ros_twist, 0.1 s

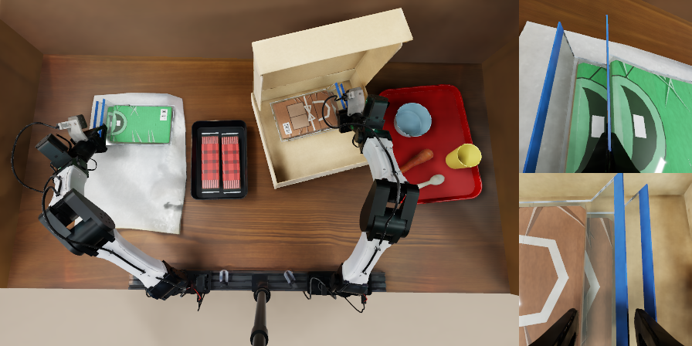R 555 -280 51, 63 21 -75, 27 -96 -5, 37. L 488 524 57, 83 -21 -51, 0 -92 39, 1. Camera 154 0 1056, 18 0 -98, 1 -100 0

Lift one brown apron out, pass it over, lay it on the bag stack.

right_twist: {linear: {x: -0.004, y: 0.000, z: 0.000}, angular: {x: 0.00, y: 0.00, z: 0.00}}
right_gripper: {position: 0.036}
left_twist: {linear: {x: 0.000, y: 0.000, z: 0.000}, angular: {x: 0.00, y: 0.00, z: 0.00}}
left_gripper: {position: 0.000}
